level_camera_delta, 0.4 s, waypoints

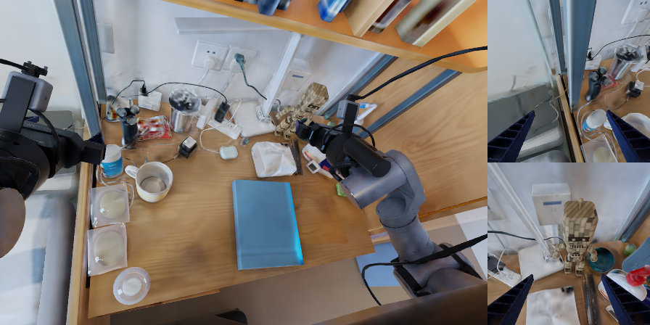R 398 491 427, -2 51 86, 100 0 2, 96. L -166 481 273, 7 58 81, 100 0 -9, 103. Camera 696, 32 83 45, 93 -36 0

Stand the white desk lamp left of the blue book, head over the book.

R505503513511507500499
